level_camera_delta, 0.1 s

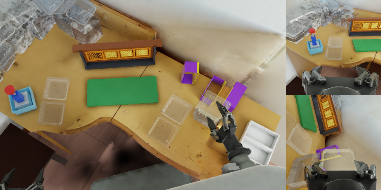R 252 920 307, -29 27 92, 21 -92 33, 85. L -357 863 91, 2 58 81, 100 -2 -1, 89. Camera 1083, 0 93 37, 100 0 0

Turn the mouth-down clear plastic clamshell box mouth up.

R486503480499500501497
